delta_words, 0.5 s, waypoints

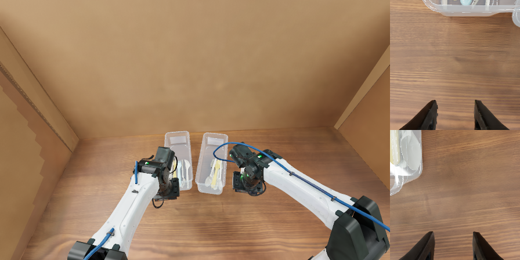R 161 691 355, -4 98 19, 99 7 -14, 32. L -123 677 329, 3 98 20, 100 -5 8, 31. Camera 843, -3 71 71, 100 4 0

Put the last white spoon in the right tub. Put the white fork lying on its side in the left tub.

R right 33 up 16 near 62 tipaway 1 tipleft 4 close 1 L left 5 up 6 near 22 tipaway 2 tipright 1 open 1
